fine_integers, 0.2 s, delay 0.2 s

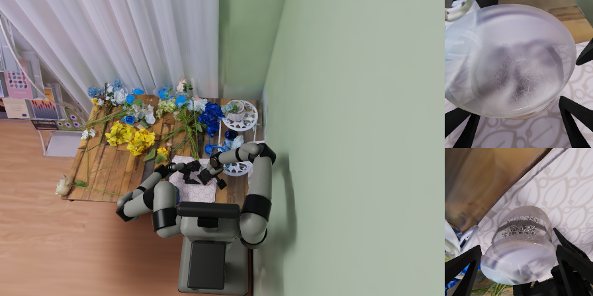R 326 43 90, 12 12 -99, -70 71 0, 88. L 343 99 32, -11 -79 -61, -99 14 0, 89. Camera -160 -37 1362, 46 1 -89, 6 -100 2
32640,4289,8995,-11284,27572,959,8813,34261,9919,3184,15343,-17716,7598,8882

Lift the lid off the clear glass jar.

32774,4196,9197,-11350,27583,936,7364,35582,13388,8761,18587,-16007,7738,9000
